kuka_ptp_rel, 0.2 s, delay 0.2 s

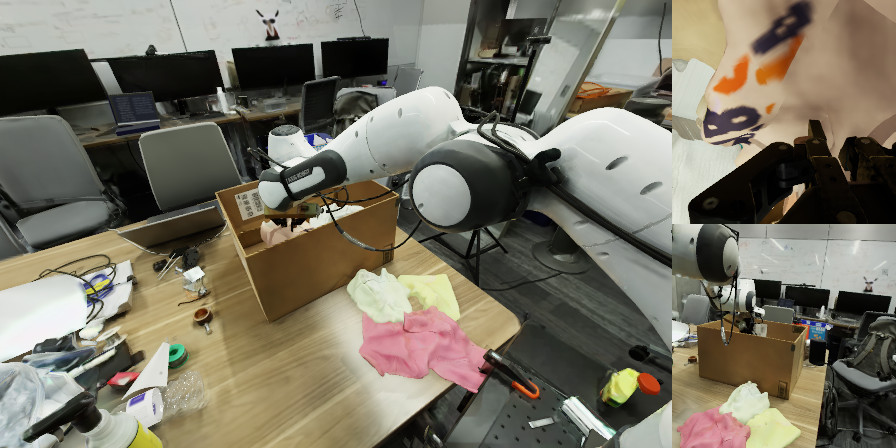R joints -1 59 6 -61 -9 133 39, 832 48 153, 22 1 -97, 52 84 13, 10. Camera 177 342 677, 65 -48 -59, -63 -78 -6

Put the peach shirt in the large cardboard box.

PTP_REL {A1 -0.34, A2 -1.94, A3 0.25, A4 -1.95, A5 0.20, A6 0.05, A7 -0.08}
GRIP(69.4)
